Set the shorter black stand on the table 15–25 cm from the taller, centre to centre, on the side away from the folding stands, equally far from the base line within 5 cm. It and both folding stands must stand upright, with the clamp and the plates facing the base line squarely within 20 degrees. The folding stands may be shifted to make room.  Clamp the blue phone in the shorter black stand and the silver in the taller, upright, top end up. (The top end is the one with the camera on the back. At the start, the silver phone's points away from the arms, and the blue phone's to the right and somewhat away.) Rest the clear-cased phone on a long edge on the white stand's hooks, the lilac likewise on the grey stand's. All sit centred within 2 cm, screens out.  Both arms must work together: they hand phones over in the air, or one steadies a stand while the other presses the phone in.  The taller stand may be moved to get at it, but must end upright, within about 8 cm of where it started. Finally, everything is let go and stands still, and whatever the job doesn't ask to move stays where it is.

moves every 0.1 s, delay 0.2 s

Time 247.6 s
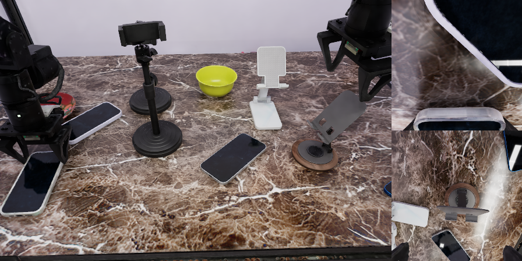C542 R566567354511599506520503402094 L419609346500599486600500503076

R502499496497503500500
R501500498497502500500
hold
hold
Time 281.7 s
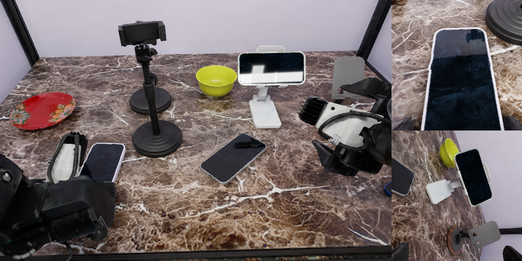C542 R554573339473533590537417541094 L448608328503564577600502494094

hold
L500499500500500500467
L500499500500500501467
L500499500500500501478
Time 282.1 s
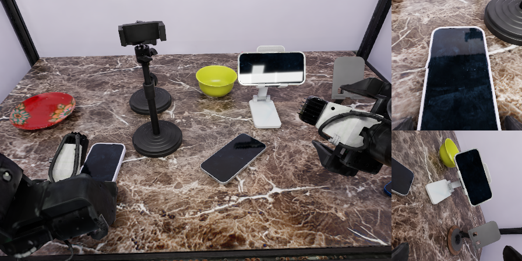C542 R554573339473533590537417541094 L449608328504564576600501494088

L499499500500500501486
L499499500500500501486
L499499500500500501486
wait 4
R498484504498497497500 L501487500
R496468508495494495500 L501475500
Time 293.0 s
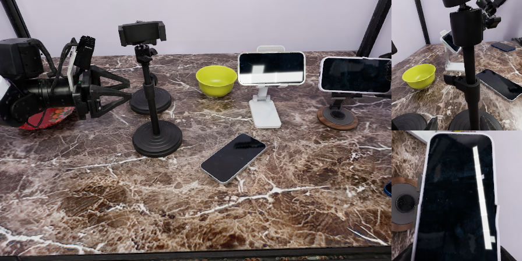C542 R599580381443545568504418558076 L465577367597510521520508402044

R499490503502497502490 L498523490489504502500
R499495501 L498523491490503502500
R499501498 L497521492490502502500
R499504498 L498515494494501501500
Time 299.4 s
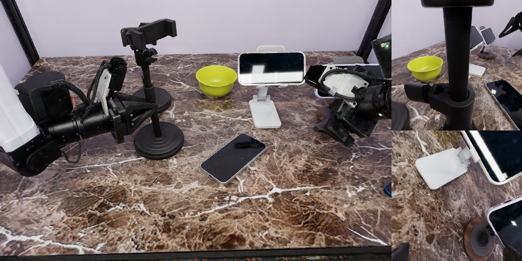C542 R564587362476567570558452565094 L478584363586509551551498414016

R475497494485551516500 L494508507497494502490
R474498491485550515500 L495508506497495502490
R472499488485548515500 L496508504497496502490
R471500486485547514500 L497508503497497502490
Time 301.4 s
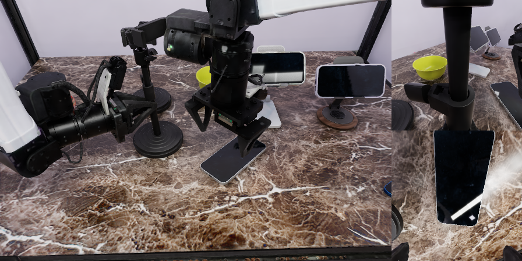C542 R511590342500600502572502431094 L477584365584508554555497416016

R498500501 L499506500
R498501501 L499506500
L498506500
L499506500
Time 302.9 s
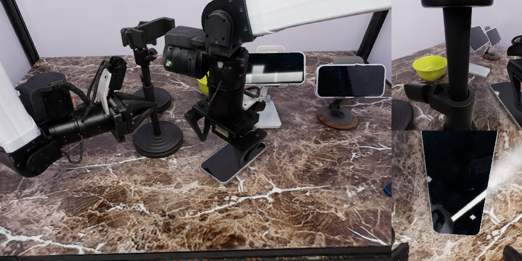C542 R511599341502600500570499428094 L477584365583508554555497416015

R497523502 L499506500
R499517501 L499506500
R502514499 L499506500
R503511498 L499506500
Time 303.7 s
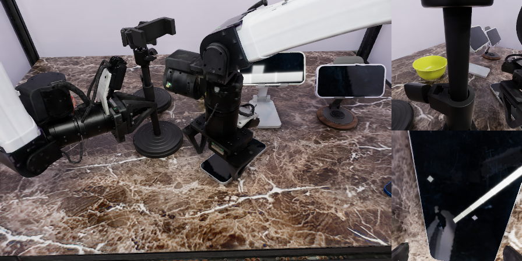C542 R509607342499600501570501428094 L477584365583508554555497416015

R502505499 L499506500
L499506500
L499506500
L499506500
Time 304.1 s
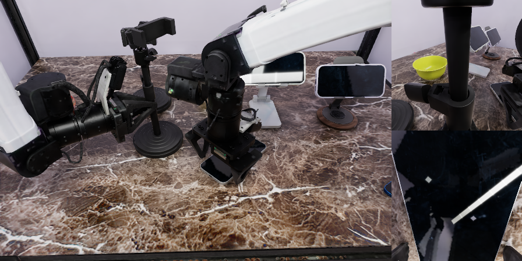C542 R511609342501600501570500428094 L477584365583508554555497416015

L499506500
L499506500
R501500499499500499461 L499506500
R501500499499500499461 L499506500
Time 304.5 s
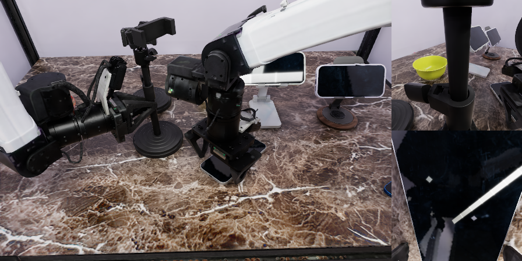C542 R510609342500600501570501428094 L477584365583508554555497416015

R501500499499500499475 L499506500
R501500500500500500485 L499506500
R501499500500500500485 L499506500
R501500500500500500485 L499506500
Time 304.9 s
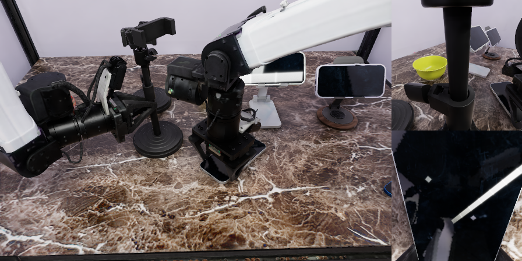C542 R510609342500600501570500428071 L477584365583508554555497416015

L499506500
L499506500
L499506500
L499506500
L499506500
L499506500
L499506500
L499506500
L499506500
R497490493 L499506500
R494481487 L499506500
R488469480504496500490 L499506500
R482456475508492502490 L499506500
R480452484517485504490 L499506500
R478448499526481508490 L499506500
R479444513533478511490 L499506500
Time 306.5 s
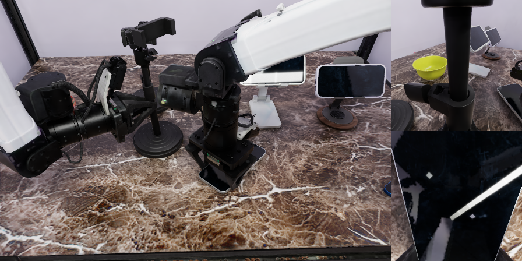C542 R509609334504600501574497433071 L477584365583508554555497416015

R482446519536476511490 L499506500
R482447520539475510490 L499506500
R479446518541475510490 L499506500
R479441516543476510490 L499506500
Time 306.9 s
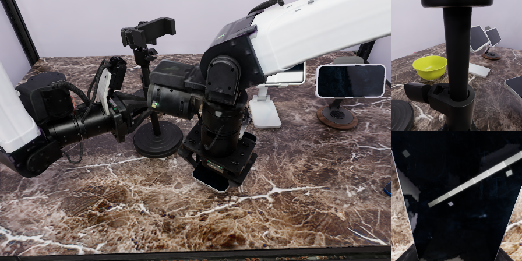C542 R507600331497598521587513452071 L477584365583508554555497416015

R479434515544478512490 L499506500
R481426515546481512490 L499506500
R484420514547483512490 L499506500
R483418517548485511490 L499506500
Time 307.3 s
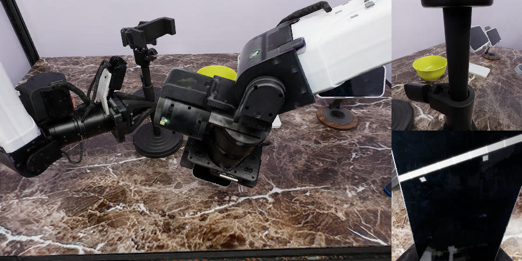C542 R506593329485587547595525483071 L477584365583508554555497416015

R482418521549486510490 L499506500
R477420532549488508490 L499506500
R474421539548489507490 L499506500
R469421548547490506490 L499506500
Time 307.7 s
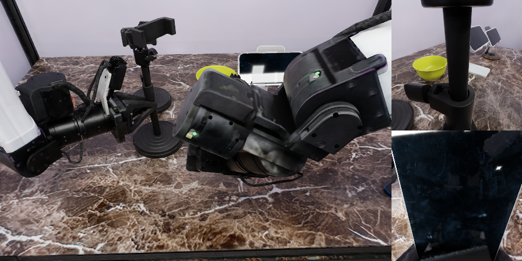C542 R504582329470566569595527516071 L477584365583508554555497416015

R468420552546491505490 L499506500
R472420561545495504490 L499506500
R477425563544498503490 L499506500
R485437550537500502490 L499506500
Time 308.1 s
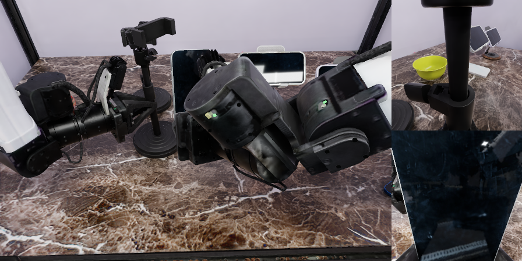C542 R497572338456540581590514542071 L477584365583508554555497416015

R492443536530502503490 L499506500
R495447520521501507490 L499506500
R496451511514501511490 L499506500
R498459508509502512490 L499506500
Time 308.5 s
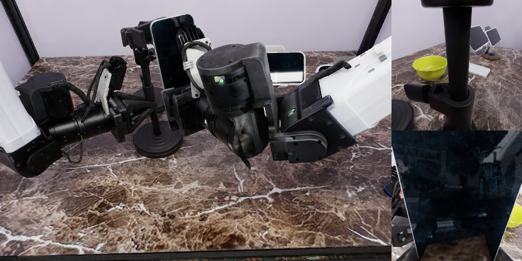C542 R492565352455519587588493547071 L477584365583508554555497416015

R499465508506502512490 L499506500
R500468507505502512490 L499506500
R500468507505502512490 L499506500
R500470507504502512490 L499506500
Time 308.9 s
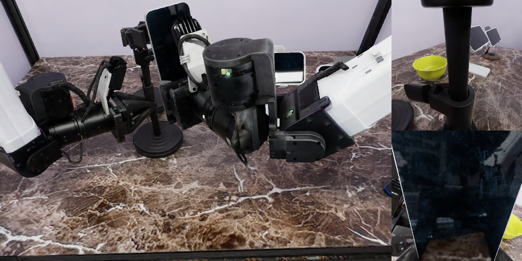C542 R491562353454513588587489547071 L477584365583508554555497416015

R500473505504502511490 L499506500
R499477503503501509490 L499506500
R499481501502501507490 L499506500
R499485501501501505490 L499506500
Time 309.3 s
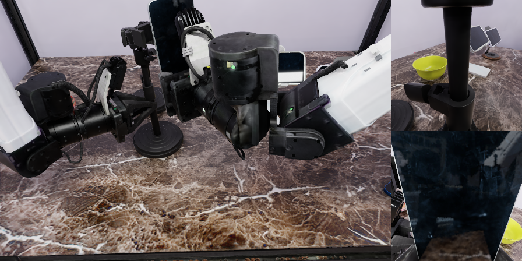C542 R491558354455509589588493546071 L477584365583508554555497416015

R499488501501501504490 L499506500
R499491500 L499506500
R499494500 L499506500
R500498499 L499506500
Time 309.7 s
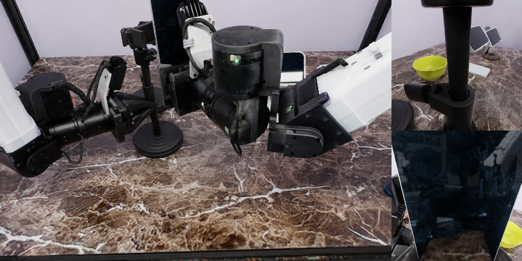C542 R491555355455506589589496545071 L477584365583508554555497416015

L499506500
L499506500
L499506500
R495499505499497499490 L499506500
R491497510499495499490 L499506500
R486498512499495499490 L499506500
R484502512499495499490 L499506500
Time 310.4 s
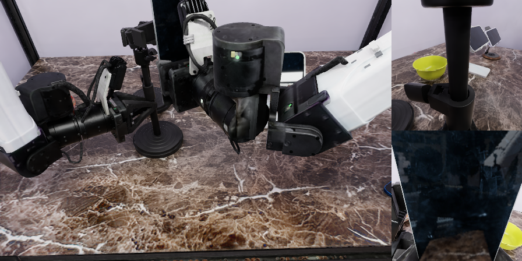C542 R491554355455504589589498545071 L477584365583508554555497416015

R486509506499496497490 L499506500
R488517502498496496490 L499506500
R487524498498496494490 L499506500
R485526495498496493490 L499506500
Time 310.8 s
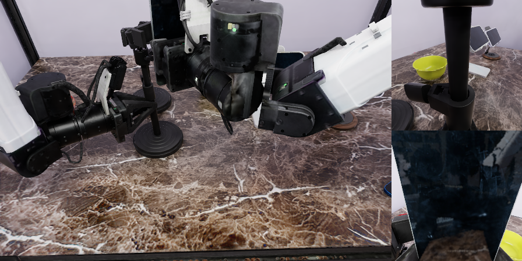C542 R489547359454501589589502546071 L477584365583508554555497416015

R481525493498495494490 L499506500
R479524490498495494490 L499506500
R479523489498495494490 L499506500
R478523486498494494490 L499506500
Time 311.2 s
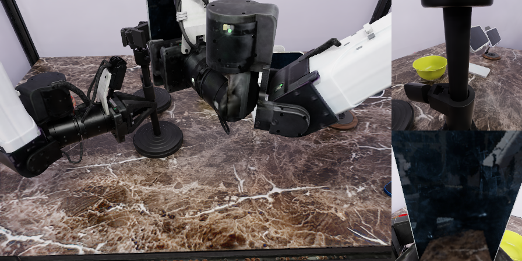C542 R487548359454501589589502546071 L477584365583508554555497416015

R476523484498493494490 L499506499
R473523481498492495490 L500506498
R470524478498491495490 L500506498499502502490
R467524476498489495490 L501506497499502502490
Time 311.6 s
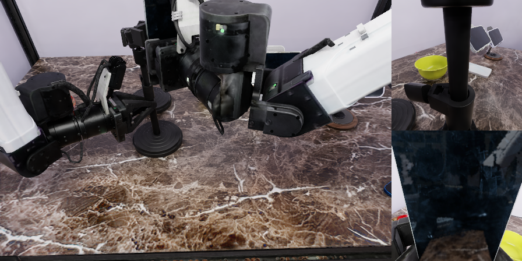C542 R487548359456501590590502544071 L476584365583508556556497417015

R469524476498489494490 L501506497499502502490
R472523478498488494490 L501506497499502502490
R475523479498489494490 L501506497499502502490
R475523479498489494490 L501506497499502502490
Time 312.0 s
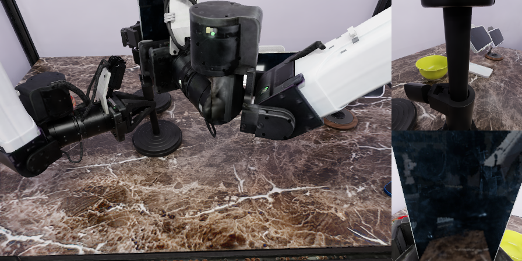C542 R485548358457501590590502543071 L476584366582508556557497418015

R475523480498489494490 L501506497499502502490
R475523480498489494490 L501506497499502502490
R477523481498489494490 L501506497499502502490
R481521484498490494490 L502506496499503502490
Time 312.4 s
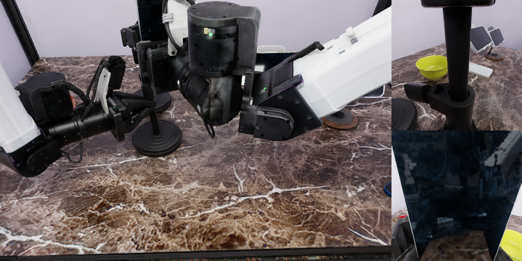C542 R484548357457501590590502543071 L476584366582508556557497418015

R486516489498491495490 L502506496499503502490
R492508495499494497490 L503506495499503502490
R495503498499495499490 L503506495499504502490
R496503499500496499490 L503506495499504503490
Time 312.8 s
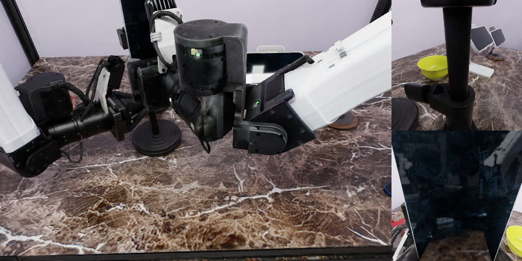C542 R480553353452504588588499548071 L476584366582508557558497418015

R505499505 L504506494499504502490
R516493516501509502490 L504506494499504502490
R519491519501512503490 L504506494499504502490
R519491519502512503490 L504506494499504502490
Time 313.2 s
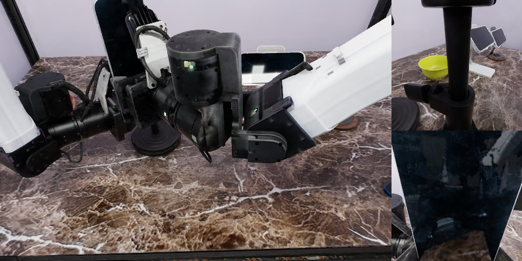C542 R473556347439508579579497562071 L476584366581508558558497419015

R518491517501511503490 L504506494499504502490
R515491512501509503490 L504506494499504502490
R510492506501506503490 L504506494499504502490
R506493502501504502490 L504506494499504502490
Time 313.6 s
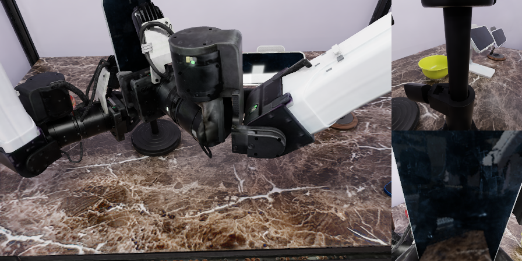C542 R476556350443507582582497557071 L476584366581508558558497419015

R504494500 L504506494499504502490
R502496498 L504506494499504502490
R502496499 L504506494499504502490
R502496499 L504506494499504502490
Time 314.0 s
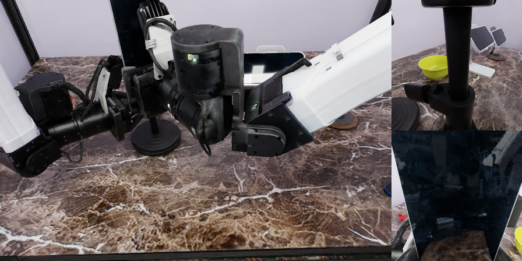C542 R477555352446506584584498554071 L476584366581508558558497419015

R502496499 L504506494499504502490
R502496499 L504506494499504502490
R502496499 L504506494499504502490
R501497499 L504506494498504502490
L504506494499504502490
R498502499 L504506494499504502490
R497506498499497499490 L504506494499504502490
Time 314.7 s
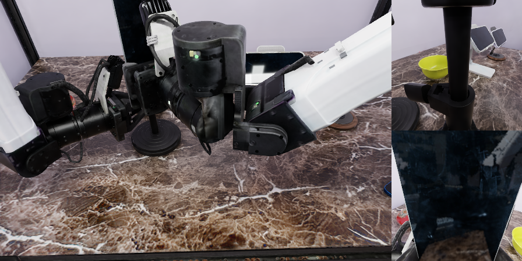C542 R478553352448505586586499552071 L476584366581508558558497419015

R496506498499497498490 L504506494499504502490
R496506498499497498490 L504506494499504502490
R496506498499497498490 L504506494499504502490
R497506499 L504506494499504502490
R498506499 L504506494499504502490
R499505500 L504506494499504502490
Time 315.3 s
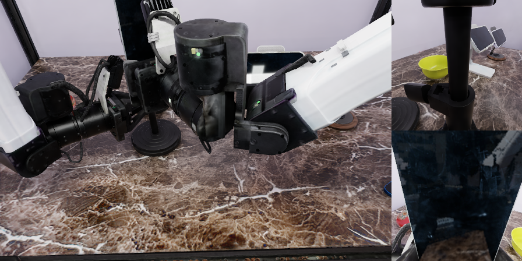C542 R478553352448504585585499552071 L476584366581508558558497419015

R500505500 L504506494499504502490
R501503501 L504506494499504502490
R501502501 L504506494499504502490
L504506494499504502490
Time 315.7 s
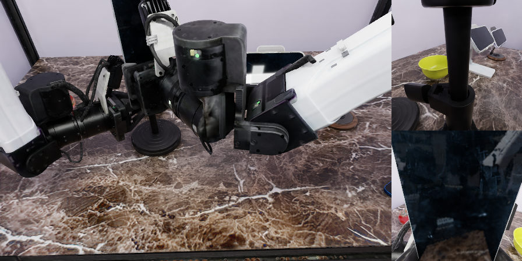C542 R478554351447506584584498553071 L476584366581508558558497419015

L504506494499504502490
L504506494499504502490
R504500494 L502501497499502501518
R508499488 L500496500500500500518
R516498485501501501490 L500496500500500500517
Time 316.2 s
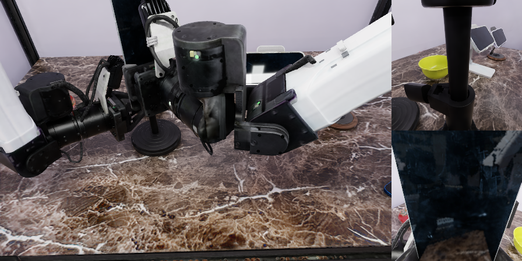C542 R478554351447506584584498554071 L476584366581508558558497419016

R524492486502503502490 L504478500504501494500
R529487496503504504490 L508467500508510491500
R533484508504506505490 L510463499509517489500
R529485515504506505490 L512460499509525489500
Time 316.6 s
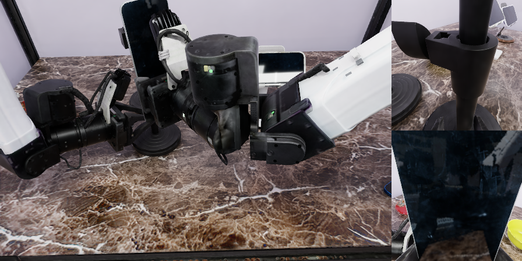C542 R483558349447509584584495554071 L473594366577523559562496421032

R525487516504506503490 L516457499510532488500
R516489513503505503490 L519457496510533489500
R508489507503503502490 L518458494511531489500
R503490502503502502490 L516460492511524489500
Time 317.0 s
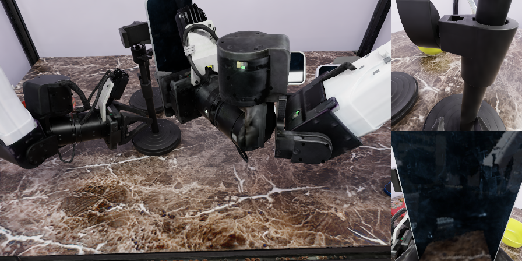C542 R491557352450507586586496550071 L472595367584525548551493414032

R502490501503501502490 L514462491510518489500
R502490501503501502490 L512463493510513490500
R502491501502502502490 L511462496510511490500
R502492501 L510461498511509489500
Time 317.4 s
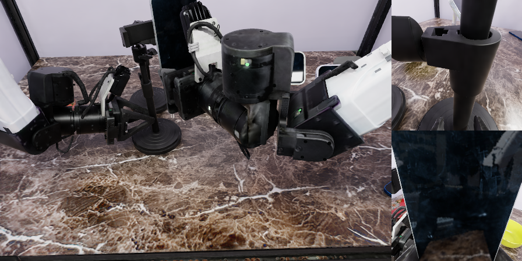C542 R492556352450506587587496550071 L474594366591524535538492408032

R502494501 L510459499511509489500
R501495501 L509460500511508489500
R501496500 L508464501510506490500
R500498500 L505469500509505492500
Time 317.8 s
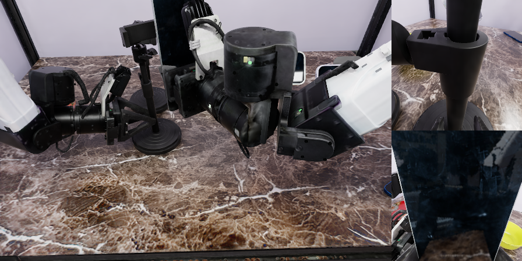C542 R492555353451505587587496549071 L475593365592522531534492406032

L503476500508503494500
L501482501507501496500
L500490502505500498500
L499497502
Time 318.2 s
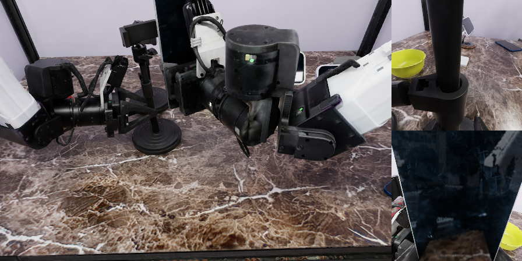C542 R493554353452504588588497548071 L477587365595514527528495404032

L499501502
L499502502
L500502501
L500502501
